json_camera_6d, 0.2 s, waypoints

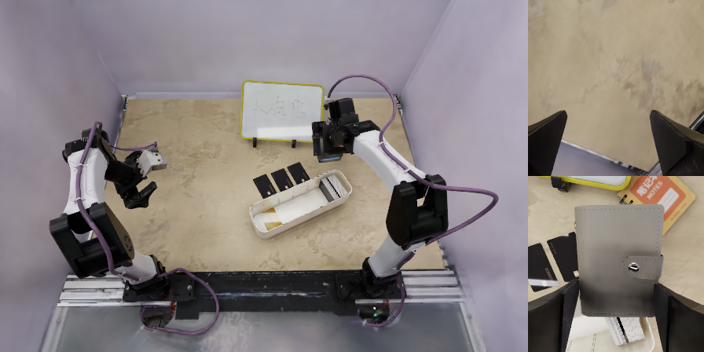R 208 -86 992, -6 -8 99, 99 -9 6, 75. L -365 45 912, 36 28 89, 49 76 -44, 88. Camera 957, 1 -49 -87
{"right": {"position": [0.208, -0.086, 0.992], "rotation": [-0.081, -0.993, -0.089, 0.995, -0.086, 0.056], "gripper": 0.075}, "left": {"position": [-0.365, 0.045, 0.912], "rotation": [0.796, -0.590, -0.134, 0.487, 0.756, -0.437], "gripper": 0.088}}

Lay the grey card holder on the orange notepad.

{"right": {"position": [0.237, -0.087, 1.007], "rotation": [-0.064, -0.994, -0.089, 0.997, -0.068, 0.048], "gripper": 0.064}, "left": {"position": [-0.365, 0.045, 0.912], "rotation": [0.796, -0.590, -0.135, 0.487, 0.757, -0.436], "gripper": 0.088}}
